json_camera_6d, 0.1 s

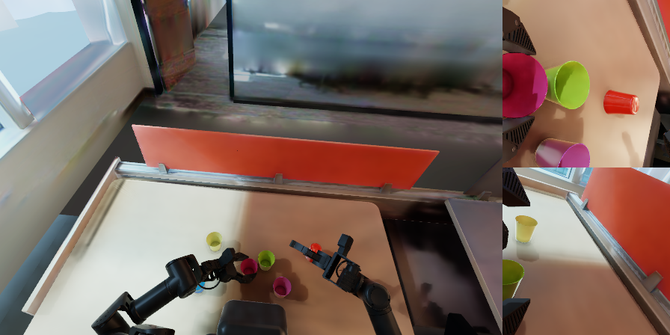R 182 324 1079, -61 -18 77, 61 51 60, 106. L -2 443 1167, 70 17 70, 43 68 -59, 76. Camera 1241, 3 -66 -75
{"right": {"position": [0.182, 0.324, 1.079], "rotation": [0.502, -0.841, 0.204, 0.612, 0.511, 0.603], "gripper": 0.106}, "left": {"position": [-0.002, 0.443, 1.167], "rotation": [0.578, -0.710, -0.402, 0.426, 0.683, -0.593], "gripper": 0.076}}

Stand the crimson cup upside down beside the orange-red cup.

{"right": {"position": [0.169, 0.321, 1.069], "rotation": [0.549, -0.801, 0.240, 0.540, 0.558, 0.630], "gripper": 0.107}, "left": {"position": [-0.001, 0.442, 1.167], "rotation": [0.578, -0.709, -0.404, 0.426, 0.684, -0.592], "gripper": 0.062}}
